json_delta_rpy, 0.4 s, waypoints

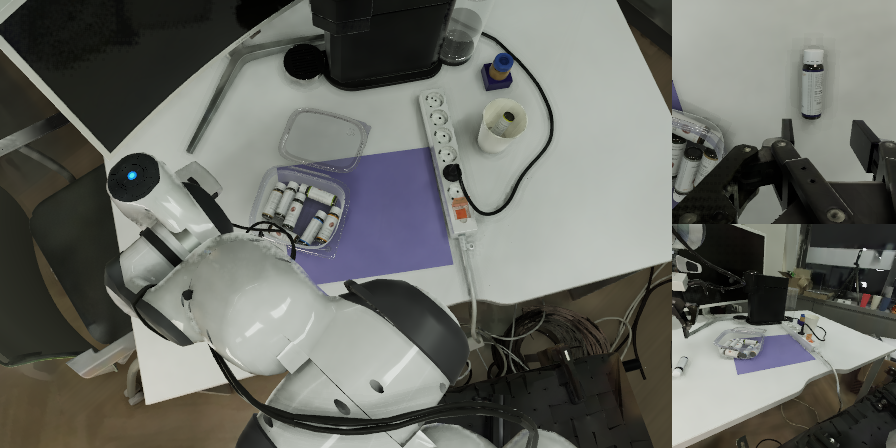R 513 340 121, 3 -1 -100, 24 97 0, 48. Camera 182 156 1163, 28 -6 -96, -22 -97 0

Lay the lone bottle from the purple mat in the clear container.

{"arm": {"position": {"x": 9.4, "y": 9.7, "z": -16.6}, "rotation": {"roll": 0.0, "pitch": 1.3, "yaw": -0.9}}}
